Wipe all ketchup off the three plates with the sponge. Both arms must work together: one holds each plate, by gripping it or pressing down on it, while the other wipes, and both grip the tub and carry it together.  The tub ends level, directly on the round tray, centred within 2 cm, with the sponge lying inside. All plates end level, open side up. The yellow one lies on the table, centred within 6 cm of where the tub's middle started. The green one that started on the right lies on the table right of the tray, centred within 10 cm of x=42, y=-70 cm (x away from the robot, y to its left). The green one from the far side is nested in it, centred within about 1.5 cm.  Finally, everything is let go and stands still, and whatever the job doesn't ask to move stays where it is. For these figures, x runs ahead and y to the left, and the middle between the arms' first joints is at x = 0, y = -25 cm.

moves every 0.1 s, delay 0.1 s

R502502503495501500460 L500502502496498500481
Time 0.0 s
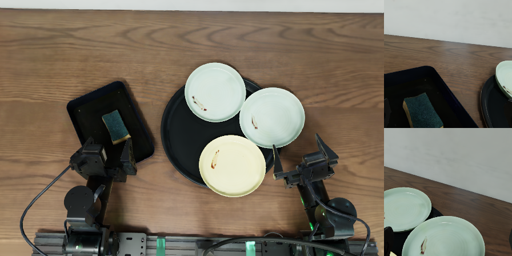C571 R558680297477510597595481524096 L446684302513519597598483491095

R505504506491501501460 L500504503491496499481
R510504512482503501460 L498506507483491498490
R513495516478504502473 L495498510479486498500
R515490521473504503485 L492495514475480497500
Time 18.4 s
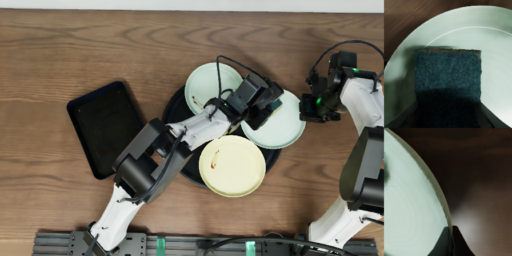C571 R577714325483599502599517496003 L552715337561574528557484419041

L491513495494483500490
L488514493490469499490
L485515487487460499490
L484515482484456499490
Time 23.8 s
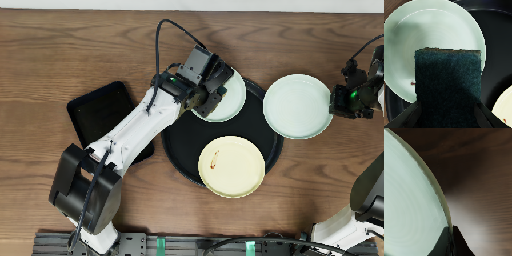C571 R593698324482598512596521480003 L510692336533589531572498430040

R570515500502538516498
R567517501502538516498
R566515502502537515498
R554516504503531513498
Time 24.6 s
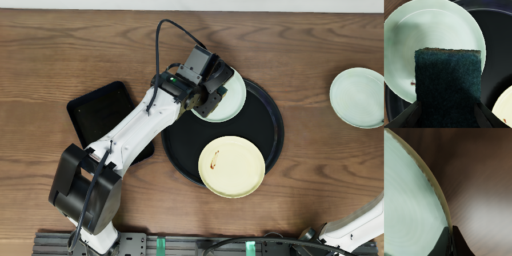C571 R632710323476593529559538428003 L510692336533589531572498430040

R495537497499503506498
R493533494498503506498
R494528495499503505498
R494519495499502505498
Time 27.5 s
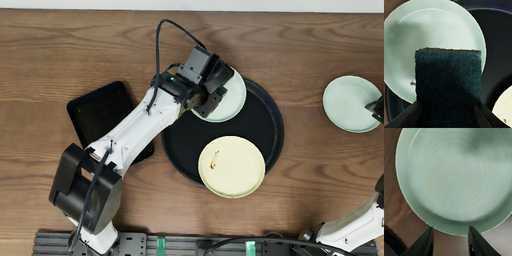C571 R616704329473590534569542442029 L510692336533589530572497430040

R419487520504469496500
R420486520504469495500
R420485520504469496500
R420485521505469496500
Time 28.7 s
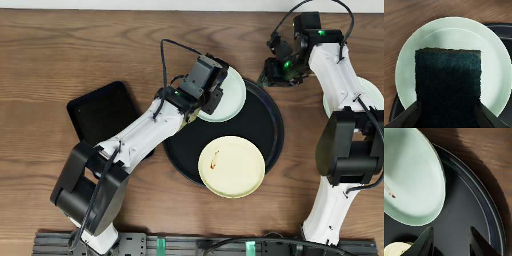C571 R547701346458591505590540518029 L509695344527581552587502451040

R496495505503496498500 L498497503503495500490
R496495504502496498500 L500497502502497500490
R496495504502497498500 L501498501
R496495504503497498500 L501497501
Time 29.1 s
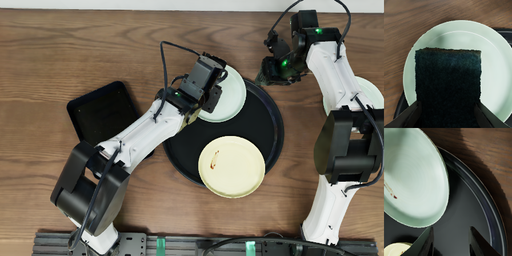C571 R546701347458591505590540520029 L508695345524580555590503456040

R497497503502497498500 L501497501
R499498502501498498500 L501497501
R500499502 L501497501
L501498501
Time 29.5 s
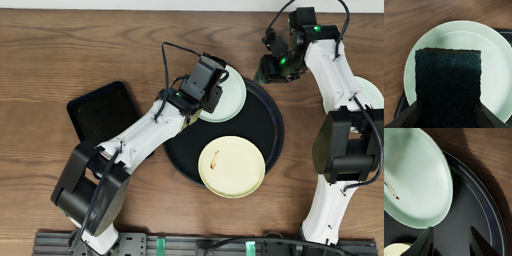C571 R545700348459591506589539523029 L508695345523580555590504457040

L501498501
L501498501
L501498501
L501498501
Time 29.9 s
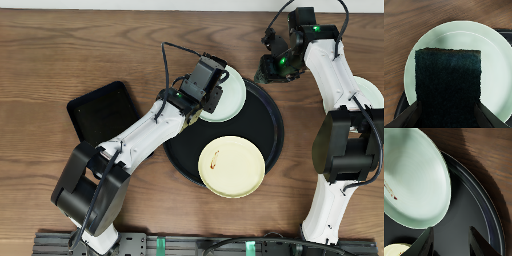C571 R545700348460591506590538523029 L508695345523580555590504457040

L501498501
R498508500500502501500 L502508501500504501490
R495516500500503502500 L503519502500508503490
R491532498497505503500 L503530500498511505490
R488544493494507504500 L501540496495513507490
R486546492493507504500 L500532494495510506490
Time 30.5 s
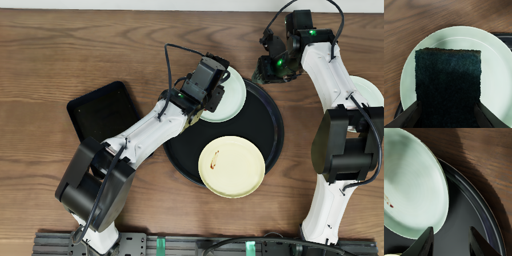C571 R544705350459591510590538523029 L510698347525579556588506453040

R485544490492507504500 L498519495496507504490
R486535492494505504500 L497508496498505502490
R487527493495504504500 L497506497498504501490
R489519492496503503500 L497506497498503501490
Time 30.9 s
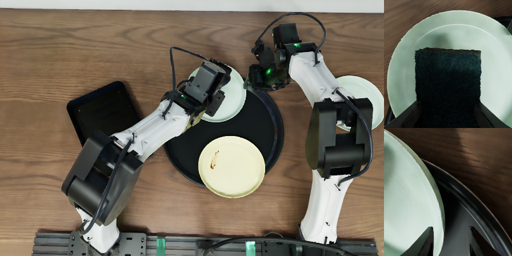C571 R540717351459591509590539518029 L511703346525581553585508448040

R489513491496502503500 L497506497498502501490
R492509490496502503500 L496506497
R495508491496502502500 L497504498
R498508492496502502500 L498503499
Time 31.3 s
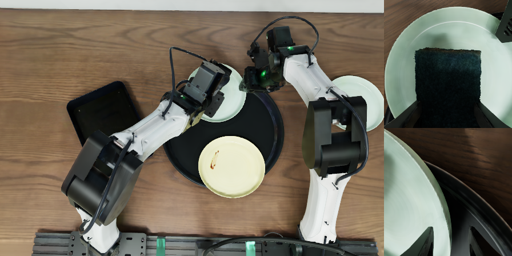C571 R537719350458590509590540517029 L510704346525582552584508447040

R498507492497501502500
R498507492497501502500
R498507492497501502500
R498505494497501502500
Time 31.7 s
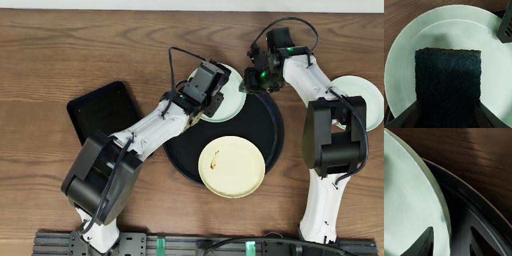C571 R537720350458590508590540516029 L510704346525582552584508446040

R498502497
R499501499
R499501499
R500502499
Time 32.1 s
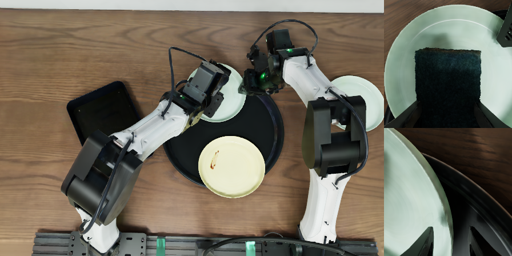C571 R536720349457590507590542515029 L510704346525582552584508446040

R501502499
hold
hold
hold
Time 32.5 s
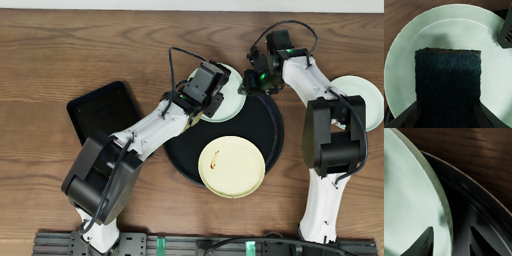C571 R536721348457590506589542514029 L510704346525582552584508446040

hold
R501500500501500500471 L499509502
R501499500501500500471 L499519505
R500499500500500500492 L499528507
R501498501 L499531507
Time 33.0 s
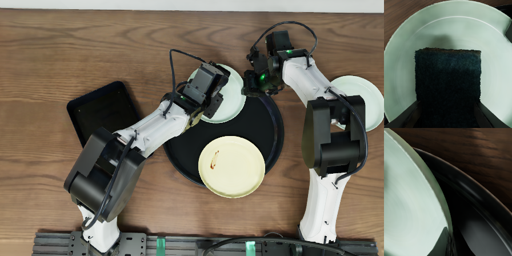C571 R536721348456590506589543514003 L510709346525582551584508447040

R501498501 L500525506
R501498501 L500519505
R501498501 L502509503502496498490
R500498501 L502508499501490497490
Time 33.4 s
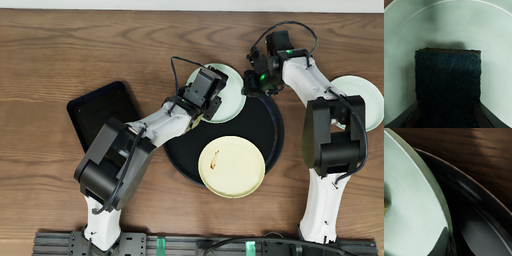C571 R536721348456590506589543513003 L510716348525582552585508447040

R500498501 L503508496500480496490
R500498501 L503509494500471495490
R500498501 L505509493500471495490
R500498501 L505509494499475495490
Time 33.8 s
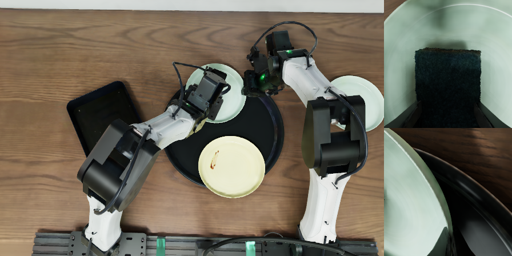C571 R536721348456590506590543513003 L509716348517580558593507463040

R500498502 L503508496498490497490
R500498502 L502508499498503499490
R500498502 L501507501497519502490
R500498502 L501507502497532505490
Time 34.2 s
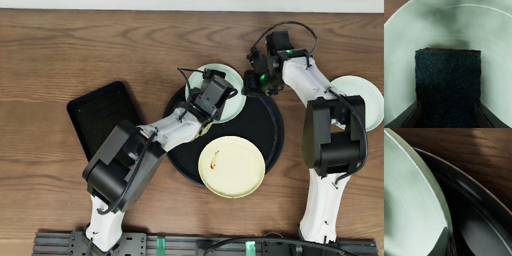C571 R536721348456590506590542513003 L509717348513579560596505473040

R500498501 L499506504497541507490
L496505504497546509490
L496505505499543509490
R498499500 L496504507500539509490
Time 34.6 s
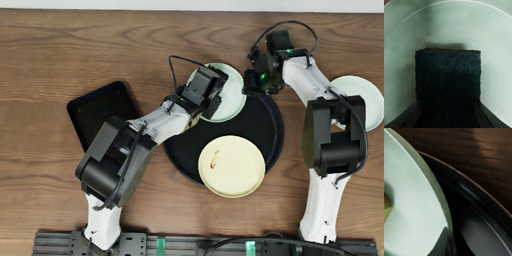C571 R537721349457590507590542513003 L510717349530582549580506440040

R498499500 L498505505501525507490
L500506504502513504490
L501506501502495501490
L501507498501481498490
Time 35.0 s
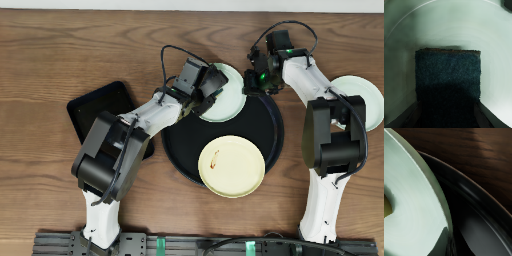C571 R537721349457590507590542513003 L510717350537583541564509424040

L501508495500468496490
L501509491499459494490
L501510487498456492490
L503511485497456491490
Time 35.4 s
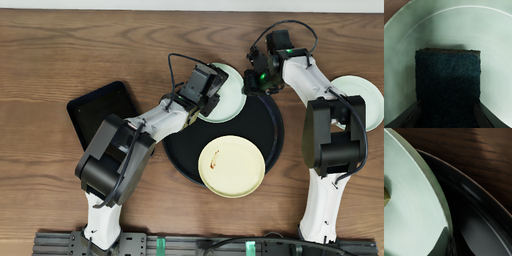C571 R537721349457590507590542516003 L510716351526580554582511444040

L503511486497464491490
R500500500499503501498 L502511489497471493490
R500500500499503501498 L507508500497482495490
R500500500499503500498 L513505510497489496490
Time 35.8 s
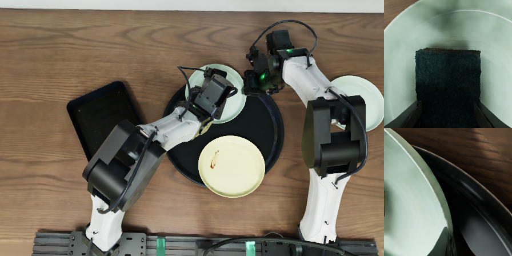C571 R536721348457590506589542517003 L509716349512579561597505474040

R499500500499503500498 L516500514499494497490
L518495516500497497490
L515480510503499495490
R498500499 L514465505506500492490
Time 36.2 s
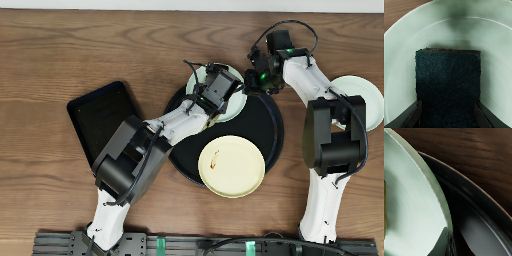C571 R537721349458590507590541514003 L511716352508580559598504481040

R498500499 L512449502509500490490
R498500499 L512431500512500488490
R500501498 L503425497512501488490
R502502499 L493428494510503490490
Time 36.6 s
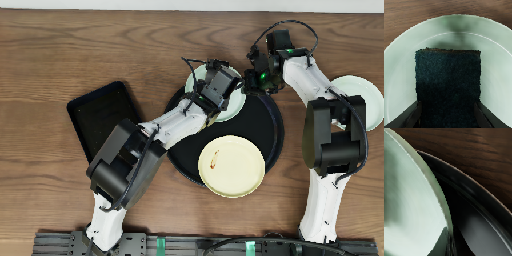C571 R536720349455589507589543514003 L512708352512577562598500481040

R503502499 L470450489501506495490
R503501499 L450468486494509500490
R503501499 L432478485490512503490
R503500500 L430480483489516503490
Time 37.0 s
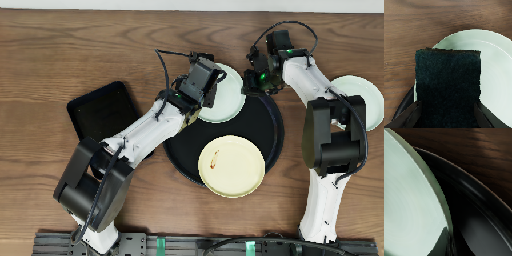C571 R536721348455589506589544514003 L499697348515580559598497479040

R502500501 L438479482490518503490
R502499501 L445478483492520502490
L463480487496518501490
L477480493499516500490
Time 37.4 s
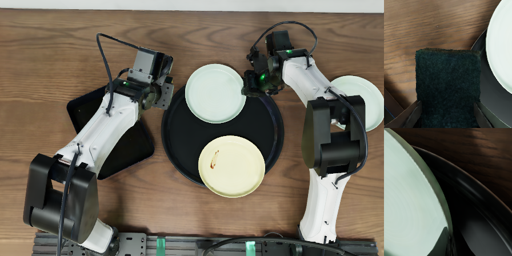C571 R536721348456590506589542514003 L473697343514590541596498472040

L494480498502513499490
L503478502505510498490
L507476506507507497490
L506476507507504497490
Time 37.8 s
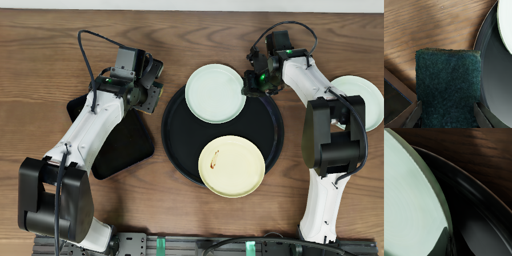C571 R536721348456590506589542514003 L468698340517592534593497463040

L505476507507503498490
L504476507507502498490
L503478507507501498490
L503483506505501498490
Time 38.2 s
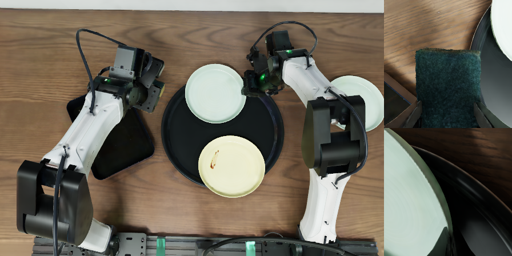C571 R536721348456590506589542514003 L469695341519591537592497460040

L501492504
L501498502
hold
hold
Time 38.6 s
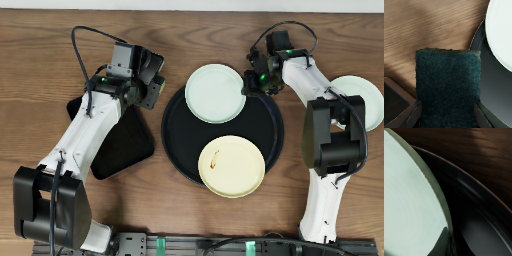C571 R536721348457590506590542514003 L469692342521590539591497459040

hold
R502490501502500501498
R503481502504500501498
R504468503506500502498
R505458503508500503498
R507454502508500503498
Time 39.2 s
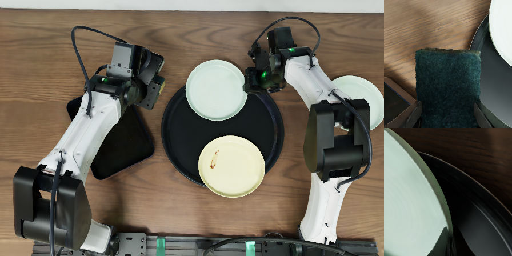C571 R537715349458590511590540516003 L469692342521590539591497459040

R510455501508501503498
R522466496505508504498
R534475492502515505498
R551490483497526506498
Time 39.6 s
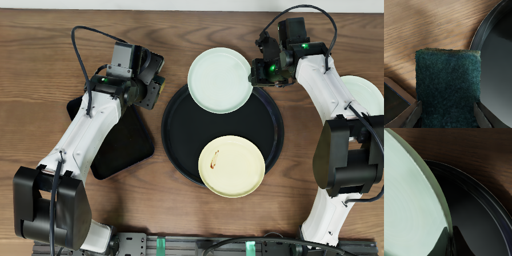C571 R540701349457588521590540518003 L469692342521590539591497459040

R562500479494535508498
R570505474491542509498
R573507472490545510498
R573506472490546510498
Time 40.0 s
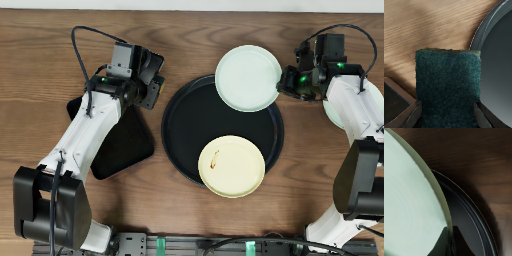C571 R560700342463587533589544485003 L469692342521590539591497459040

R573506472490547510498
R573506473491547510498
R573507472492547510498
R573508471492547510498
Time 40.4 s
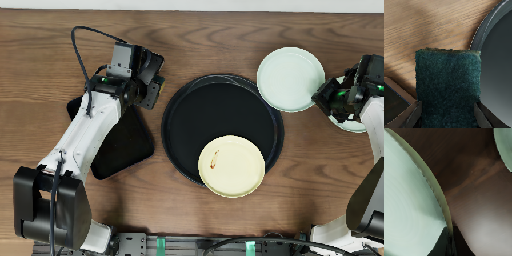C571 R584701333475588541567546442003 L469692342521590539591497459040

R573508471492546510498
R569507472492544509498
R565508472492542509498
R550511480494533508498
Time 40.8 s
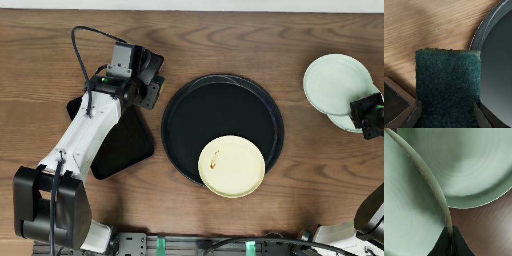C571 R607702324489590543530544415003 L469692342521590539591497459040

R540514488496526506498
R524521497497516505498
R516526501498510504498
R509522501499505504498
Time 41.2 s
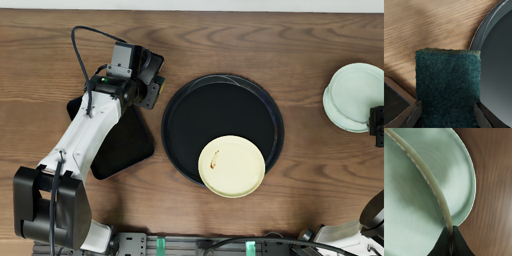C571 R617705320497591542507542410003 L469692342521590539591497459040

R505519497498504504498
R502517495497503505498
R502516495497503505498
R502515495497503504498
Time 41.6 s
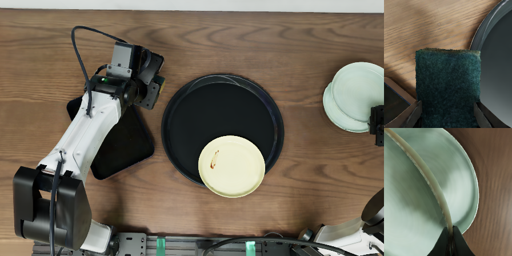C571 R619706321498590543506543410003 L469692342521589540591497459040

R502515495497503504498
R501513496498502504498
R500508498
R499503500
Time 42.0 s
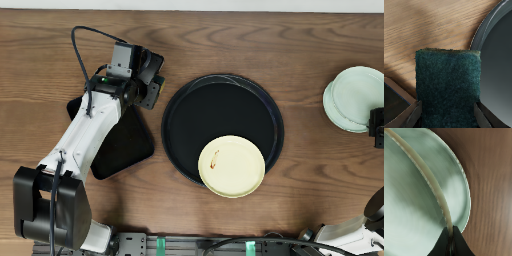C571 R619709320496591540502540409003 L469692342521589540591497459040

hold
R499500502
R499500501
hold
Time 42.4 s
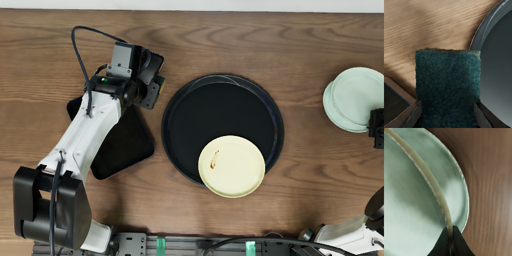C571 R619710320496591540502541409003 L469692342521589540591497459040

hold
hold
hold
R500506500
R500512501
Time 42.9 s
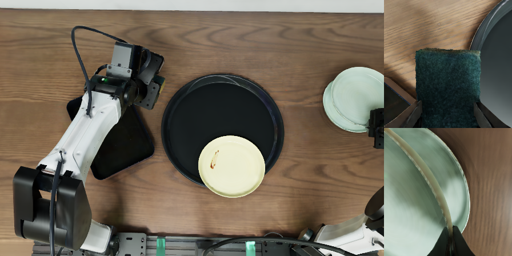C571 R619710320495591541502541409003 L469692342521589540591497459040

R498519499
R497523498
R497519498
R498515499
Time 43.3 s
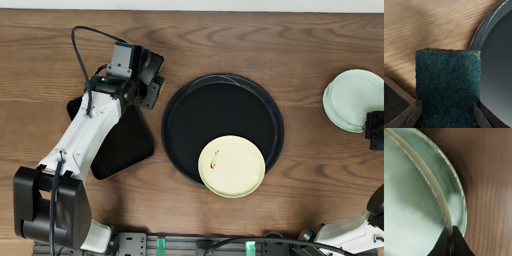C571 R620715320495591542502542409003 L469692342521589540591497459040

R499508500
R499503500
R498501500
hold
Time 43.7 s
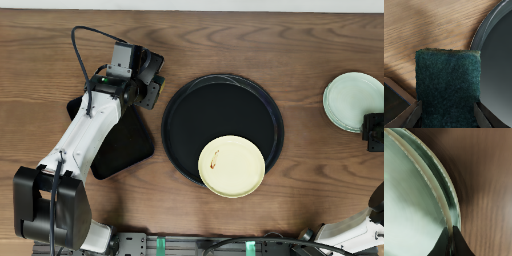C571 R619718320495591541502541409003 L469692342521589540591497459040

hold
R499500500499499500521
R499500500499499500521
R499505500500500499514
R499511500
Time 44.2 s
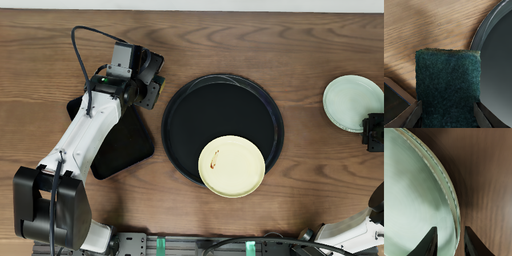C571 R620718320495591541502541409023 L469692342521589540591497459040

R499516498
R497519496
R497514496
R498508497
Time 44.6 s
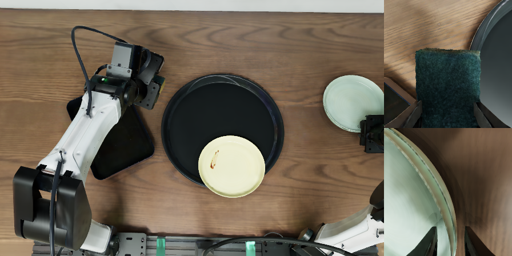C571 R620722320496591542502542409023 L469692342521589540591497459040

R499503498
R499503499
R499494498
R499485497
R500471497
R504455500503499496500
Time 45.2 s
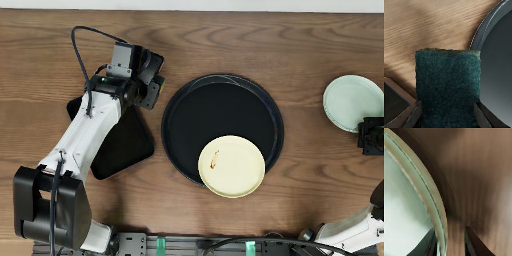C571 R618723318493592539501539408023 L469692342521589540591497459040

R509442506508500493500
R512435510511500490500
R509434507510498490500
R504437503509496491500
